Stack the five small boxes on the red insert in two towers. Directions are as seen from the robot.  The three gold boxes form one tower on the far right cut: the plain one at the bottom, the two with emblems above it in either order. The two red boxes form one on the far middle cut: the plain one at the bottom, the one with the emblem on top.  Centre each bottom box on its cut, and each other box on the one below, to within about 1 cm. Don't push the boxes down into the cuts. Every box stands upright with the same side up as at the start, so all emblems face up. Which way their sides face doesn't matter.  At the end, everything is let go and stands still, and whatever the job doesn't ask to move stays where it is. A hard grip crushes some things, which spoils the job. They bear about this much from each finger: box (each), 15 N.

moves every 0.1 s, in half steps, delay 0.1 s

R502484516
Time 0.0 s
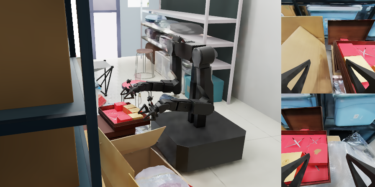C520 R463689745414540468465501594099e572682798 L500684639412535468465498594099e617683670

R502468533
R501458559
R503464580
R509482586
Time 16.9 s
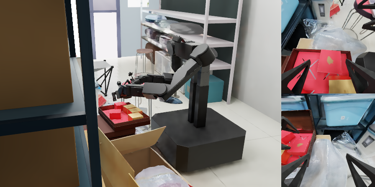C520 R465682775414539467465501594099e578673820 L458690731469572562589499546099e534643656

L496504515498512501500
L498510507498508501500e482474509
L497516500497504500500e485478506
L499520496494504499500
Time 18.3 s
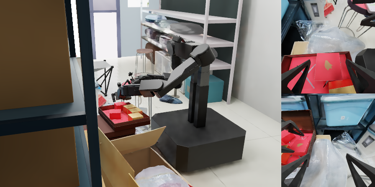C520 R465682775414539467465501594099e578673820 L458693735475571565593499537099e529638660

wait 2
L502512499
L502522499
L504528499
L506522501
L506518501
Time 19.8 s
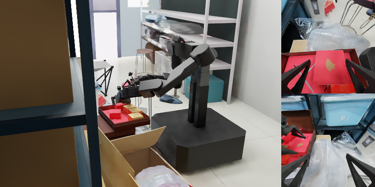C520 R465682775414539467465501594099e578673820 L457700734474572565593500537099e528638663

L508508504
L508506504
L506506505
L505504504
hold
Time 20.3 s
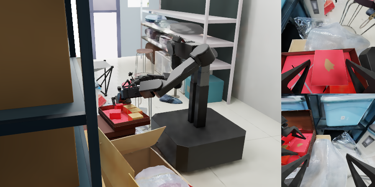C520 R465682775414539467465501594099e578673820 L458701734474572565593499537099e528638663

hold
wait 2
L500500500500500500479
L500500500500500500479
L500500500500500500488
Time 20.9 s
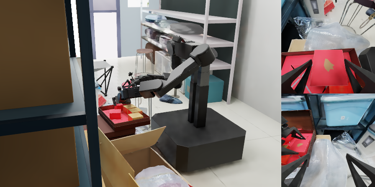C520 R465682775414539467465501594099e578673820 L458701734475572565593499537085e528638663

hold
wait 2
L498482497
L497468492
L494440492
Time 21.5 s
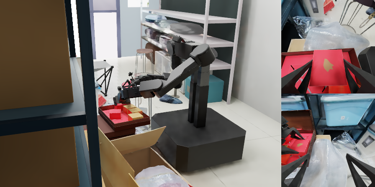C520 R465682775414539467465501594099e578673820 L459700735476573564593499536080e529638662

L488418491
L486416491504500505500
L483420490502498506500
L483448488502498506500
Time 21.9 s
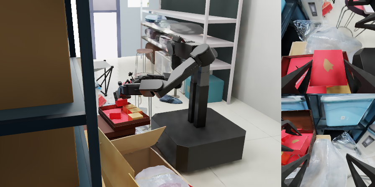C520 R465682775414539467465501594099e578673820 L460688736477573564593498536080e529637659

L489472486
L488490481
L489492478
L487492480
L488492481
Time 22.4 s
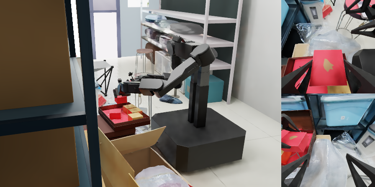C520 R465682775414539467465501594099e578673820 L459686737477572566594498535080e529637658

L490492483
L493494490
L498496497
hold
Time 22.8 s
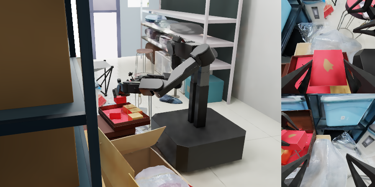C520 R465682775414539467465501594099e578673820 L458685734475572565593499536080e529636657

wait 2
L497488480500496500500
L495480459498490501500
L489480436498486501500
L493486430501486502500
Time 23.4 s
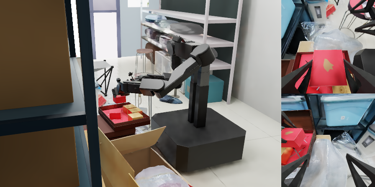C520 R465682775414539467465501594099e578673820 L457683729472572563591500540080e531636653

L493492438501486502500
L496494438500486500500
L498498437500486500500
L498502437502488499500
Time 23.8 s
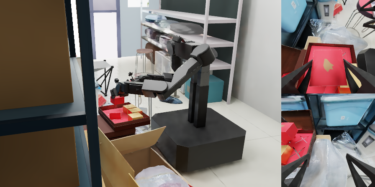C520 R465682775414539467465501594099e578673820 L454679713463572559586503551080e535636643

L500508433502486499500
L499510431502484499500
L501510437500486500500
L503510463500492497500
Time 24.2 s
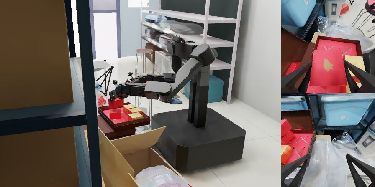C520 R465682775414539467465501594099e578673820 L452679699457572554580503560080e539636637

L502512476502494499500
L500516477502494499500
L503520468500494497500
L503522468499494498500
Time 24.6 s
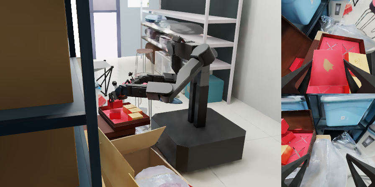C520 R465682775414539467465501594099e578673820 L452679695455571554579503562080e541636634

L504528482
L505534494
L509536498
L507536500500498493500
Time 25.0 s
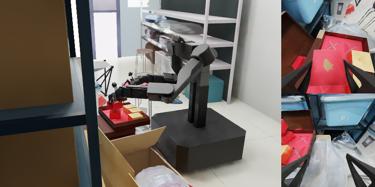C520 R465682775414539467465501594099e578673820 L451680692453571553577504563080e542636633

L507534502
L508536504
L508530507
L510526510
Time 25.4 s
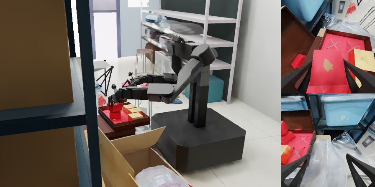C520 R465682775414539467465501594099e578673820 L451683690453571552576503565080e543637633

L508522511
L508520511
L508520511
L508520511
L507516512
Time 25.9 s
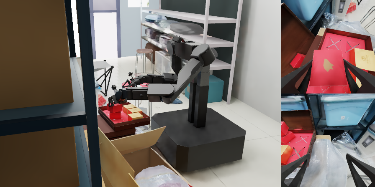C520 R465682775414539467465501594099e578673820 L451685689453572552576503565080e543637633

L504508512
L502502509
hold
hold
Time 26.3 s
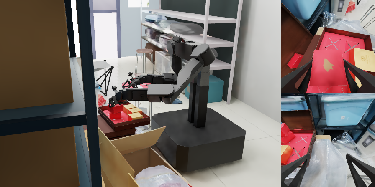C520 R465682775414539467465501594099e578673820 L452686691454572552577502564080e543638634

hold
L500500500500502500520
L500500500500502500520
L499500498498500501513
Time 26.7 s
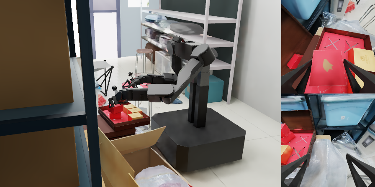C520 R465682775414539467465501594099e578673820 L452686691455572553577502564092e543638634

hold
L498496501
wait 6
R506496481504492499500 L494478499
R509492461506484498500 L488456497
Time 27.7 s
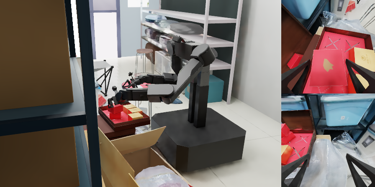C520 R466683775414540467465501594099e578673821 L452687691455573552577502564099e543637634

R512486439509474498500 L496442491
R513478423510470500500 L509442486
R504470435508476504500 L517458482
R498466437505478506500 L533474453
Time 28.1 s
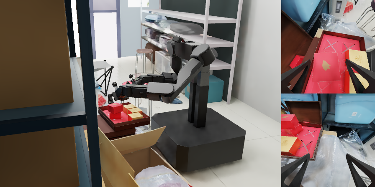C520 R470685765423547457451498587099e575672823 L453678692456573553578502562099e543636632

R502472436508476504500 L551482445
R504474432508474504500 L561484445
R503470433506474505500 L561484447
R503472433508476504500 L561480452
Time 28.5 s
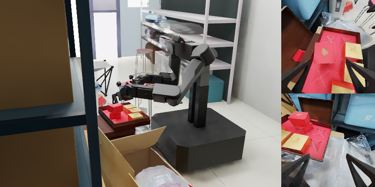C520 R472684753433551447436494576099e568673822 L464675683456573552578502563099e554637622

R504474432508476504500 L563482451
R505472429506474505500 L564486445
R504476432505474504500 L565486447
R504478435507474502500 L564484445
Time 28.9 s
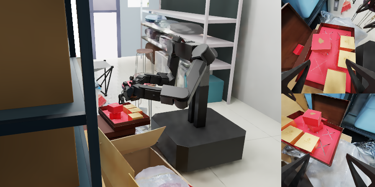C520 R475683740443555440424491564099e559673820 L476673676456572553578502563099e565637614

R504482435506474501500 L564484445
R502486436507476500500 L564486445
R502492439509478498500 L563488448
R504492435507476500500 L566488448
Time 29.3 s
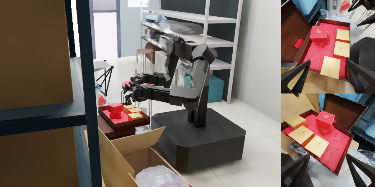C520 R478682730453560435415488551099e551672818 L486672668455573553578502563099e576635608

R504492432506476498500 L566488448
R504492432506476498500 L565488447
R506490428503476498500 L564490445
R508490427505476496500 L565490447
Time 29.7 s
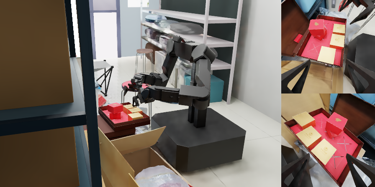C520 R480682719465565432407487535099e541672813 L498671660455572553578502563099e589631602

R506492428506476498500 L567490445
R507490425506474498500 L565490447
R508492427505474496500 L565490447
R506492428505476496500 L563492448
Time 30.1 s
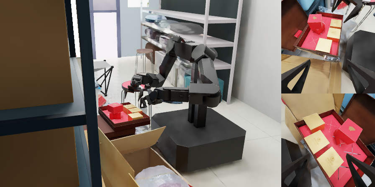C520 R483682707479570431402488517099e531670805 L510670651455572553578502563099e602624598

R508494424508476497500 L554496452
R511494417508472497500 L547500460
R508490427505476496500 L534500469
R505492429508478497500 L520498477
